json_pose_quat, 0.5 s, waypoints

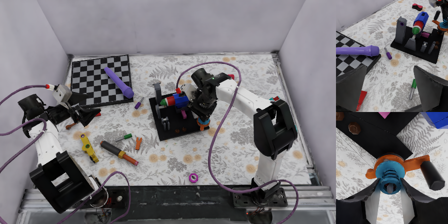R 319 -113 93, 14 21 -97, 86 -51 1, 30. L 300 323 236, 66 -75 -9, -75 -66 1, 80. Camera -181 24 963, 51 2 -86, 0 -100 -2
{"right": {"position": [0.319, -0.113, 0.093], "rotation": [0.060, -0.862, -0.491, -0.113], "gripper": 0.030}, "left": {"position": [0.300, 0.323, 0.236], "rotation": [0.283, 0.674, -0.302, 0.613], "gripper": 0.080}}

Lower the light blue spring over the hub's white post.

{"right": {"position": [0.320, -0.112, 0.091], "rotation": [0.060, -0.862, -0.491, -0.112], "gripper": 0.020}, "left": {"position": [0.299, 0.322, 0.236], "rotation": [0.283, 0.673, -0.302, 0.613]}}
